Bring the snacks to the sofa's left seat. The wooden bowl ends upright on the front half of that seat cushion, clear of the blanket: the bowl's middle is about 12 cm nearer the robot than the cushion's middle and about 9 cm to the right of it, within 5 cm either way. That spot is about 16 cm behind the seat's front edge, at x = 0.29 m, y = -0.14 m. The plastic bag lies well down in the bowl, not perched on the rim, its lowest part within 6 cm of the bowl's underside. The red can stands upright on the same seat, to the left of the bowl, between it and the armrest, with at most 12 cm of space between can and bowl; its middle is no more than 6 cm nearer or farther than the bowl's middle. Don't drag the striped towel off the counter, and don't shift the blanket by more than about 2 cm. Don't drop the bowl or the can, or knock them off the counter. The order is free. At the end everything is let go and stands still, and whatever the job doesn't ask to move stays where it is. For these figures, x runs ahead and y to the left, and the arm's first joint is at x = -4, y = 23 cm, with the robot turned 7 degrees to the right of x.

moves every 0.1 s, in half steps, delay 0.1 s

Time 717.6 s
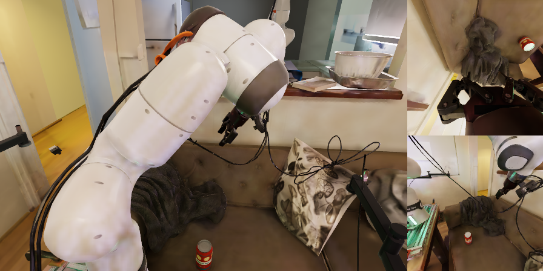C526 R514612477452584523497525403078e507513357

R489348606519526468500
R488346604519526468500
R487346603519528468500
R484346602519528468500
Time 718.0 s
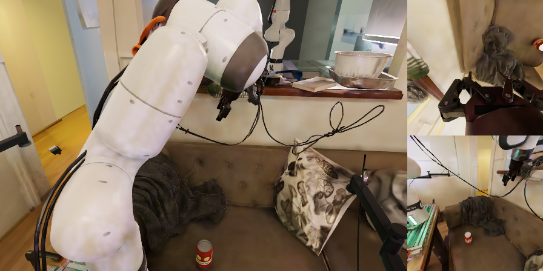C526 R513590494467587537489535407075e497505360

R484346602519528468495
R489346602518526466495
R490344603520526465494
R489342606521526467500
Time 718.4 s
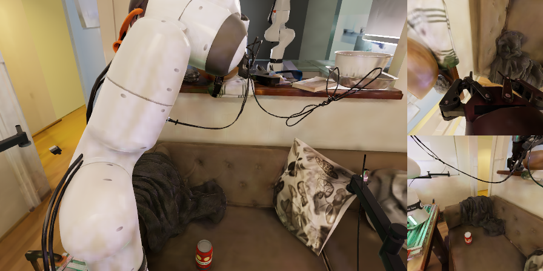C526 R511568510484586548483546413070e488501365

R488340607522526468500
R486340608522526468500
R487354598522524471500
R484370590519520475500
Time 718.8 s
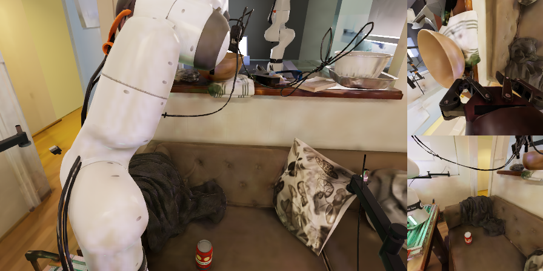C526 R509545525504582557480557420069e481501372

R486402572515514483500
R490428560511510488500
R494456541507506493500
R493474526504502495500
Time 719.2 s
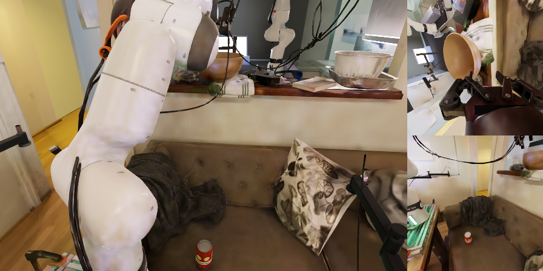C526 R508531535516577562479564426069e477504378

R491484516
R490486509
R487486506
R484486506
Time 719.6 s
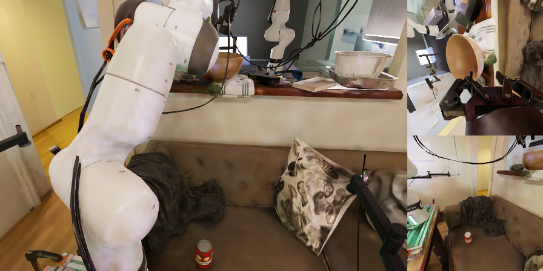C526 R509530537517576563478565427069e477506381

R483486504
R488490501
R496494498
R503498493
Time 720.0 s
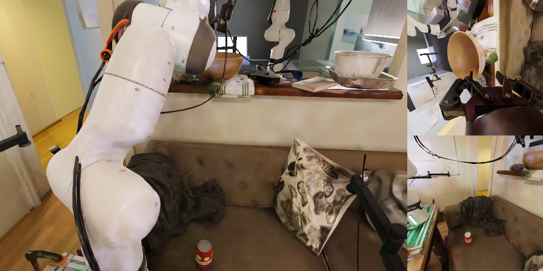C526 R507528538517575564480566428069e476506382

R504500492
R503500493
R498500494
R498500494
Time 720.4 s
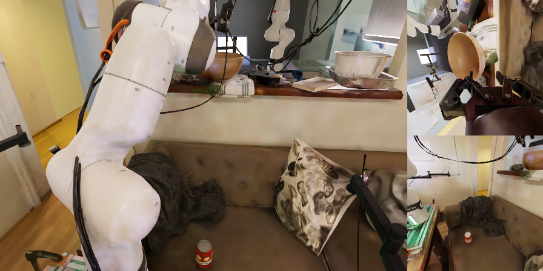C526 R508528538518575563480566428069e476506382

R498500494
R498502494
R498504494
R498504497
R498504497
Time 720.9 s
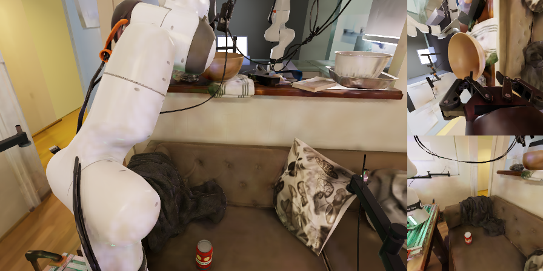C526 R507528538518575563480566428069e475506381

hold
hold
hold
hold
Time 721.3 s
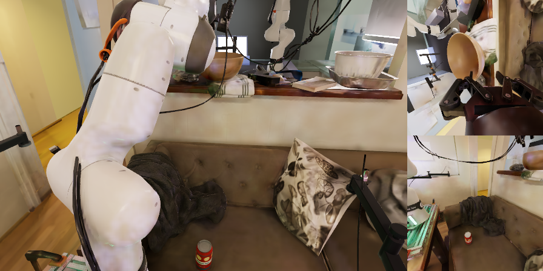C526 R507529537518576563480565427069e475505381

hold
hold
R503512515500500500493
R507524524498500501493
R513544544498500501489
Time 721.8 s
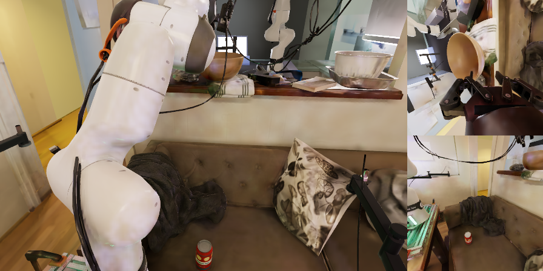C526 R507529537518576563479565427065e476506381

R519562564497500502495
R521572578498500501490
R524574585500500500495
R522566579501500497492
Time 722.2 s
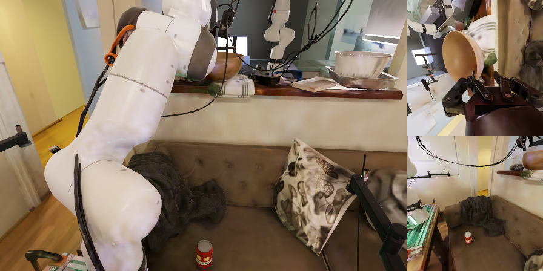C526 R509538542516578561478563426052e476512387

R522554569
R519534553502500496493
R516518538
R515508526502502496460
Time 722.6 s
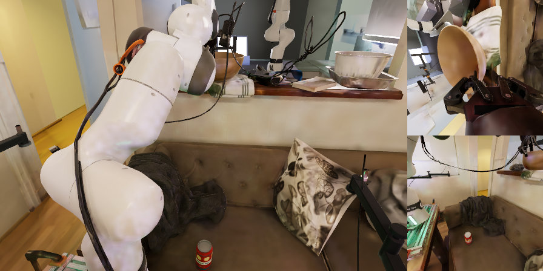C526 R510544549515578561478563425046e477520394

R512504518501502494460
R510506515501502494460
R510504515502502496468
R512496511503504498478
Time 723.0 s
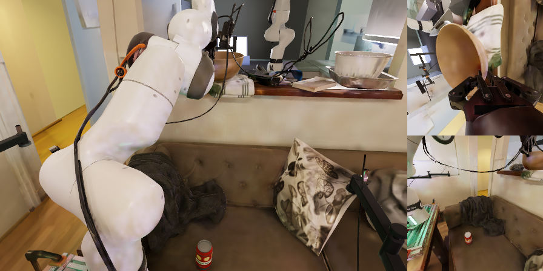C526 R510546550516578561480563425020e476523396

R516486509504504499483
R512464497504504499484
R506450484502502499484
R499436462500502500484
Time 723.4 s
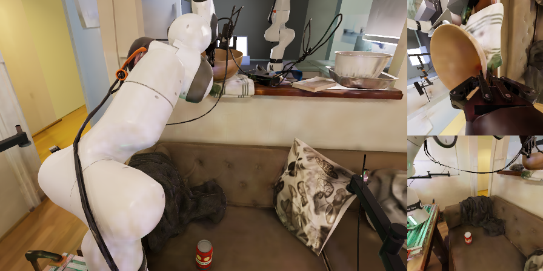C526 R510548551516578560479562424016e476525398

R490422442497502499490
R484420436498500501490
R479422430498500501490
R478438442
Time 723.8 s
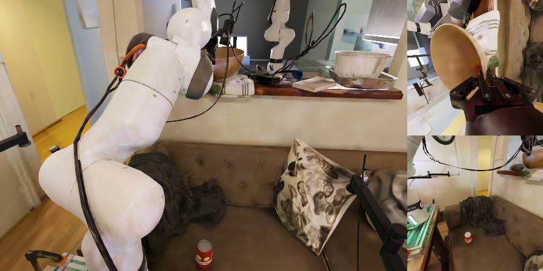C526 R511543547517580558479560423016e476522396

R480454453
R481466465
R482472473
R483470478503502505490
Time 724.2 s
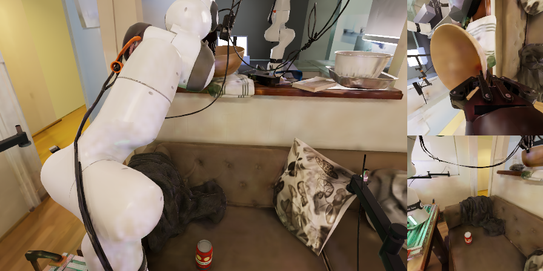C526 R510540543518581556480559422016e476517392

R484466480505502504490
R485464481
R484476487
R480494492
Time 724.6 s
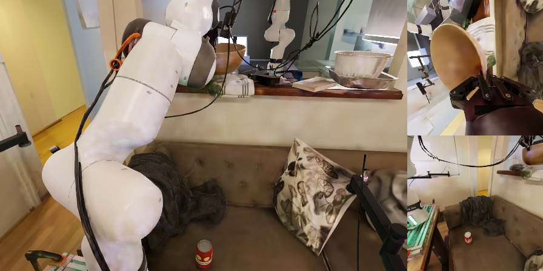C526 R511536541517580558477560424016e476515390

R479514497
R483526504
R492524506
R502514506
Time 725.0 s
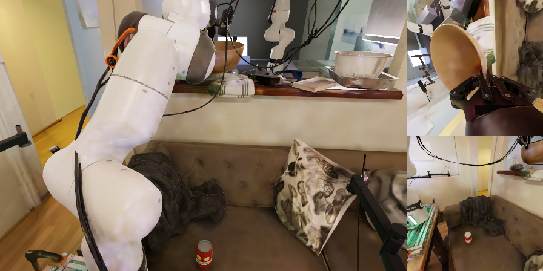C526 R508535540517580558478560423016e476512387

R506500506
R509492506
R506492506
R503492505
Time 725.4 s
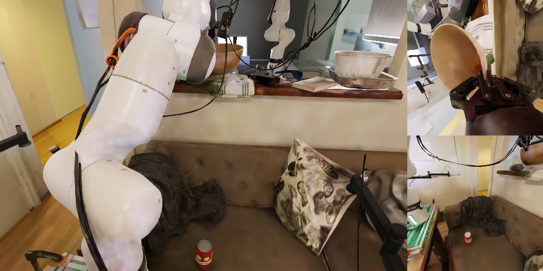C526 R508537540517580557478560423016e476512387

R502494506
R502496506
R501500504
R499504506
